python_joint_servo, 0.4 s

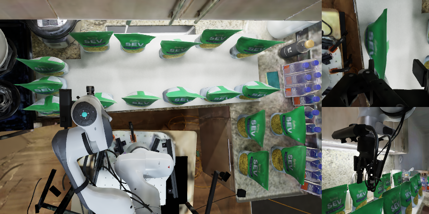R joints 0 -55 30 -144 23 102 108, 272 223 378, 15 3 -99, 99 -1 15, 61. Camera 225 128 1520, 3 -17 -99, 0 -99 17
arm.servo_j([-0.005, -0.955, 0.526, -2.511, 0.407, 1.779, 1.886])
arm.gripper.move(0.061)

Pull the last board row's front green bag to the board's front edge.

arm.servo_j([-0.016, -0.955, 0.522, -2.498, 0.377, 1.737, 1.898])
arm.gripper.move(0.062)
